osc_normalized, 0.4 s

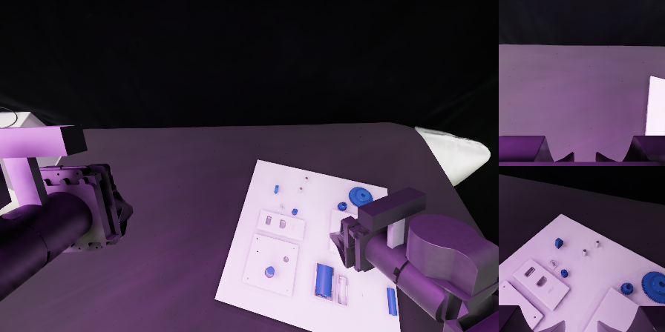R 313 -149 104, 76 25 -60, 30 -95 -1, 37. L 335 248 232, 74 0 -67, 0 -100 0, 25. Camera 208 49 547, 54 -3 -84, -5 -100 0

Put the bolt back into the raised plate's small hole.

[-0.072, 0.290, -0.001, 0.008, -0.017, 0.222, 0.00, 0.000, 0.000, 0.000, 0.000, 0.000, 0.000, 0.34]
